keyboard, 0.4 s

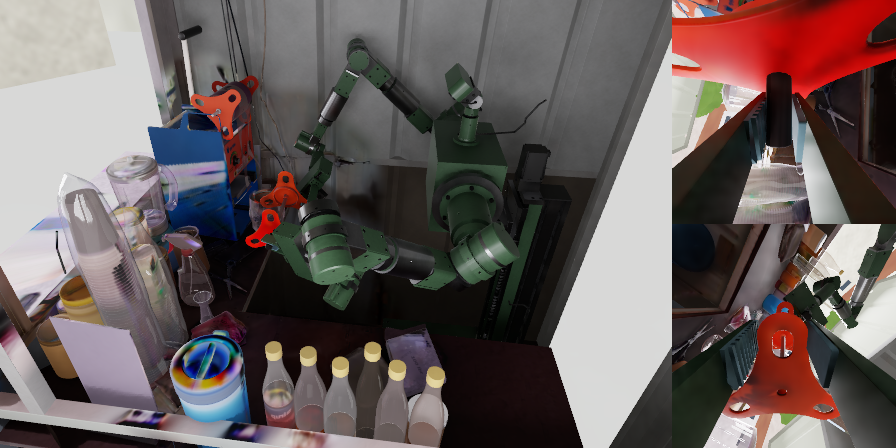R -86 711 1135, -11 17 -98, 56 -80 -20, 41. L -175 703 945, -75 20 64, 33 94 9, 17. Camera 905, 0 56 83, 100 0 0

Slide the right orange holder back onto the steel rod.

R> a2 f1 s11 x41 L> x17
